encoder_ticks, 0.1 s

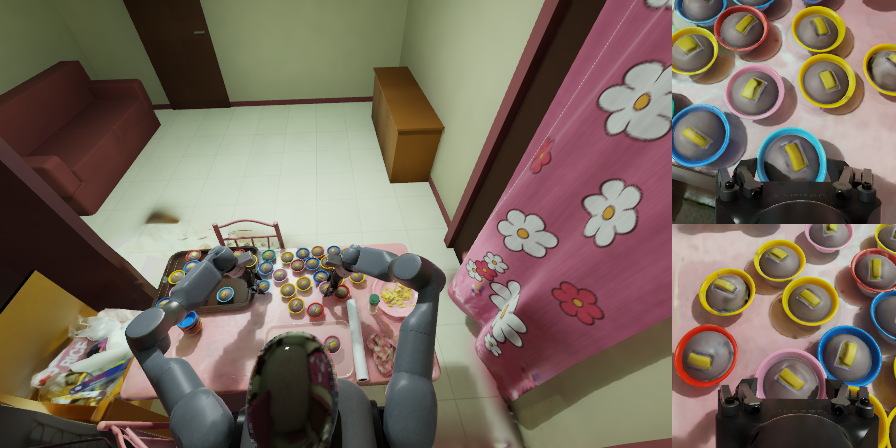R joints 42 72 -110 70 81 -14 -35, 577 -33 40, 6 41 -91, 99 -16 -1, 70. L joints -20 -44 64 -62 -29 26 63, 604 263 44, 10 -33 -94, -95 -30 0, 74. Camera -81 -64 1206, 67 -2 -74, -5 -100 -2
2531,2865,792,2840,2966,1894,1646,70,1821,1544,2773,1347,1718,2341,2763,74

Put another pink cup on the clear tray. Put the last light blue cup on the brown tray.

2564,2845,816,2865,2954,1864,1630,68,1788,1556,2771,1327,1722,2361,2788,72
